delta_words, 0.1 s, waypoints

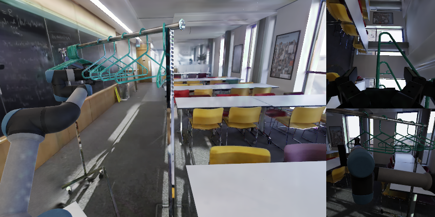R -447 69 1132, 85 0 53, -1 -100 2, 85. Camera 723, -1 28 96, 100 3 0

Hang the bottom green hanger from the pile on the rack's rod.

R left 2 down 6 away 3 tipnear 1 open 1
